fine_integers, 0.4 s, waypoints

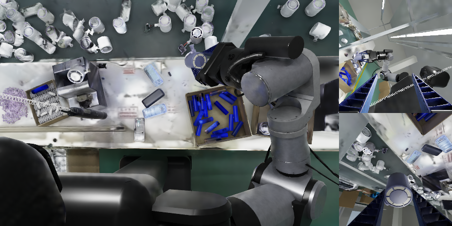R 368 -250 265, 38 38 -84, -82 56 -12, 53. L 376 251 472, 10 -96 25, -33 21 92, 70. Camera 154 -198 855, 10 6 -99, 0 -100 -6
36767,-24993,26539,-12526,22649,2158,5252,37617,25070,47250,13148,-1315,3536,6970

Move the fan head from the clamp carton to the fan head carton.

33753,-37023,19414,-12796,25091,683,1178,37605,25063,47238,13144,-1314,3534,6996
